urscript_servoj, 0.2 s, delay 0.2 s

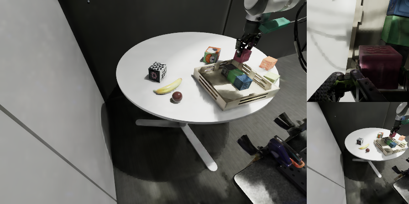R joints -11 30 -5 -109 5 137 -17, 604 -175 125, -1 0 -100, 1 100 0, 53. Camera 146 532 534, 65 -26 -71, -43 -90 -7
servoj([-0.1967, 0.5170, -0.0880, -1.8983, 0.0794, 2.3949, -0.2970])
rq_move(100)

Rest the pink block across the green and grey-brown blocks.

servoj([-0.0994, 0.4929, -0.0994, -2.0097, 0.0965, 2.4807, -0.0568])
rq_move(216)
